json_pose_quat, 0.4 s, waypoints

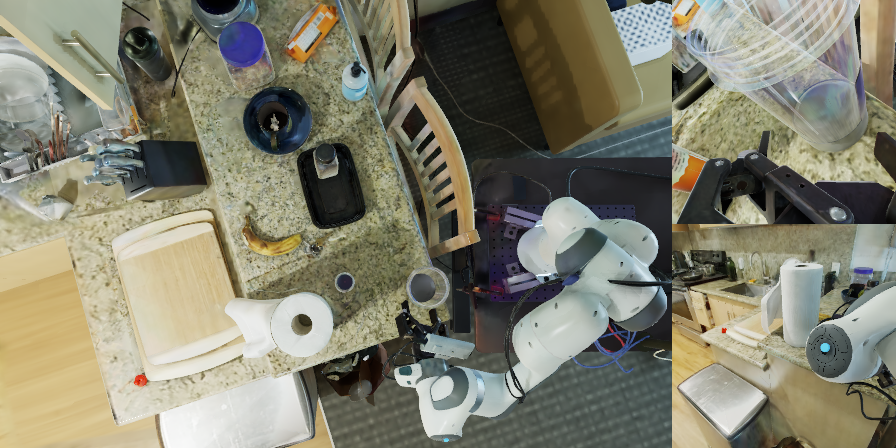R 400 158 53, 9 -84 -54, -86 21 -47, 86. Camera 620 136 1557, 0 -12 -99, -100 -1 1
{"arm": {"position": [0.400, 0.158, 0.053], "rotation": [0.204, 0.453, -0.751, 0.436], "gripper": 0.086}}

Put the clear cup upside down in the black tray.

{"arm": {"position": [0.353, 0.162, 0.043], "rotation": [0.329, 0.635, -0.365, 0.597], "gripper": 0.087}}
